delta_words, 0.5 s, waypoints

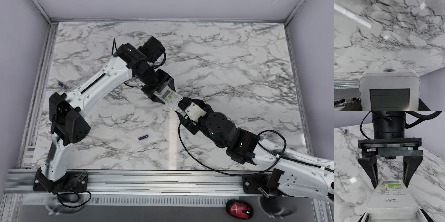R 55 687 233, -63 38 68, 66 -20 72, 54. L 3 741 294, 55 79 -27, 66 -21 72, 55. Camera 863, 0 95 30, 100 0 0

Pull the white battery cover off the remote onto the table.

R right 18 up 11 near 20 cw 1 close 4 L left 2 down 2 tipleft 1 close 11
